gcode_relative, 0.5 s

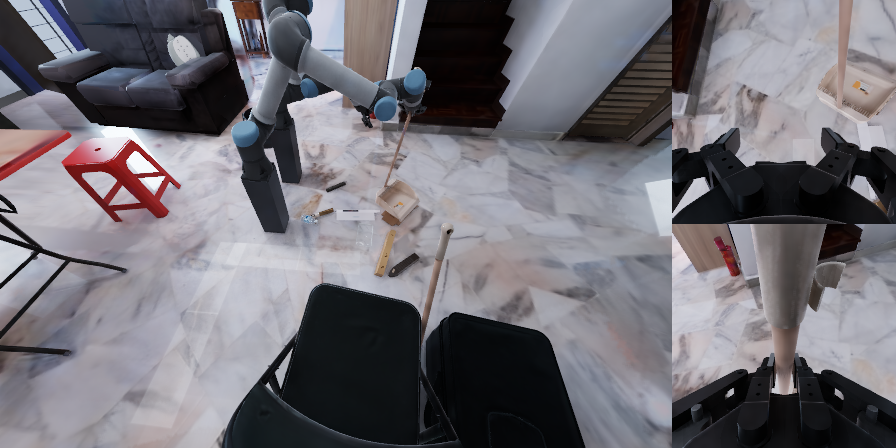R 755 -16 680, 22 70 -68, 93 -37 -7, 17. L 572 65 598, 48 37 -80, 4 -92 -40, 85. Camera 476 -1114 1162, -5 61 -79, 100 8 0

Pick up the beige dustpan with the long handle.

T1 G91 G1 X0.0 Y0.0 Z0.0 A0.0 B0.0 C0.0 S0.4
T2 G91 G1 X77.0 Y-52.2 Z-36.6 A-4.6 B-16.4 C13.2 S85.0
